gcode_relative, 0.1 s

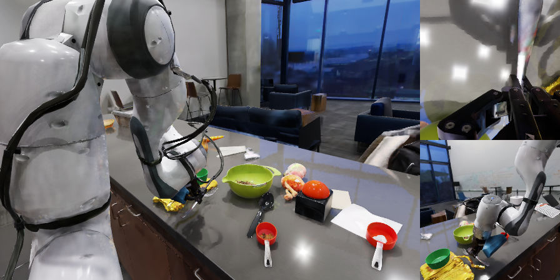R 448 251 43, 41 6 -91, -15 99 0, 8. Camera -34 -334 537, 66 68 -32, 71 -71 -6

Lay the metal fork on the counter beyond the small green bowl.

G91 G1 X0.7 Y0.0 Z-2.4 A0.0 B0.0 C0.0 S0.0
